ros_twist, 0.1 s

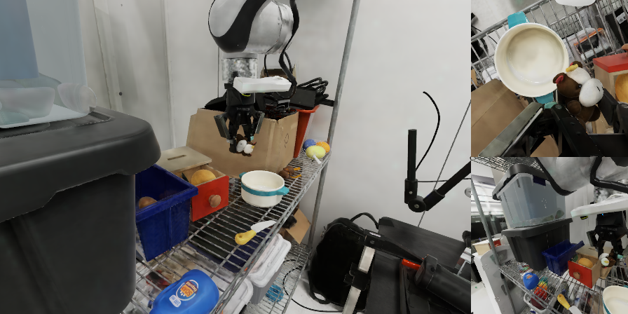R 695 -157 163, -8 1 -100, 36 93 -1, 42. Camera 364 320 366, 55 -75 -37, -80 -60 3

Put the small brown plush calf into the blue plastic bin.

twist: {linear: {x: 0.064, y: 0.107, z: 0.053}, angular: {x: 0.27, y: -0.24, z: 0.98}}
gripper: {position: 0.002}
